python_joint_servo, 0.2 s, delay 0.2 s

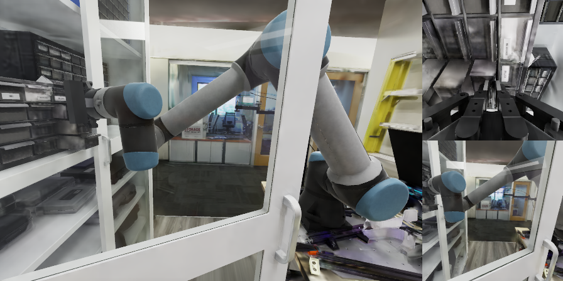R joints -174 -52 88 -210 -121 -87, 796 88 144, 90 -42 -9, 8 -4 100, 8. Camera 383 581 166, 3 -98 -20, -100 -5 5
arm.servo_j([-3.041, -0.907, 1.532, -3.668, -2.109, -1.519])
arm.gripper.move(0.008)

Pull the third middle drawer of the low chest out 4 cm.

arm.servo_j([-3.038, -0.917, 1.547, -3.672, -2.118, -1.518])
arm.gripper.move(0.021)
